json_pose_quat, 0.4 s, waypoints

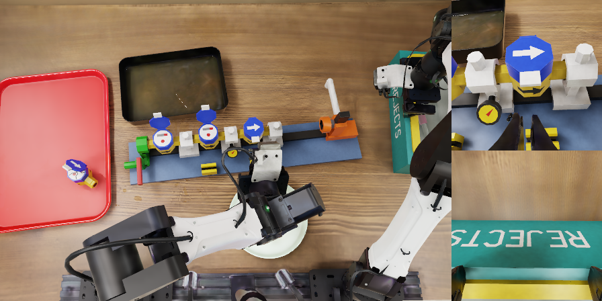R 421 -397 93, 0 -6 -100, 100 -7 1, 90. L 268 -36 109, 86 10 -49, 9 -100 -5, 7. Camera 24 35 906, 31 0 -95, -1 -100 0
{"right": {"position": [0.421, -0.397, 0.093], "rotation": [0.021, 0.732, 0.681, -0.019], "gripper": 0.090}, "left": {"position": [0.268, -0.036, 0.109], "rotation": [0.042, -0.863, -0.026, -0.502], "gripper": 0.007}}

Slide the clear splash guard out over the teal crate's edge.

{"left": {"position": [0.275, -0.031, 0.093], "rotation": [0.043, -0.867, -0.035, -0.496], "gripper": 0.006}}
